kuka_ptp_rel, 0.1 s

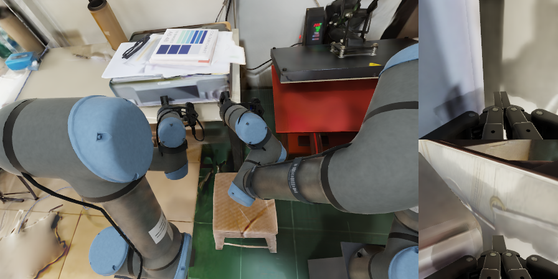R joints -27 -119 -119 17 61 127, 527 109 234, 72 37 -58, -62 -3 -78, 0. L joints -90 -109 -142 32 112 87, 516 328 234, 72 38 -58, -62 -4 -79, 2. Camera -4 3 936, 47 17 -87, 8 -99 -15

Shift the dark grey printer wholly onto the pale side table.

R: PTP_REL {A1 -0.10, A2 -0.07, A3 0.15, A4 -0.02, A5 0.08, A6 -0.08}
R: GRIP(0.0)
L: PTP_REL {A1 0.08, A2 -0.02, A3 0.08, A4 -0.01, A5 -0.07, A6 0.07}
L: GRIP(1.9)
